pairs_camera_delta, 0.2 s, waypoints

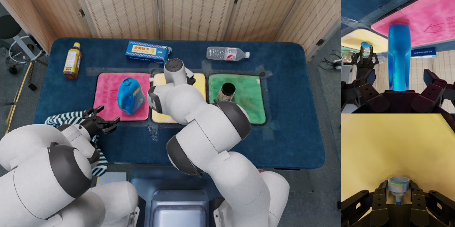R 40 -72 1249, 9 35 93, 73 61 -29, 33. L -262 -2 1081, 53 -51 68, -81 -53 24, 85. Camera 1141, -1 -40 -92

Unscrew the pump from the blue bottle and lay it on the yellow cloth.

R: position x=-3 y=-9 z=+5 rotation rx=+1.0 ry=-0.7 rz=+0.7 grip=-33 | L: rotation rx=-0.1 ry=+0.0 rz=+0.1 grip=+1
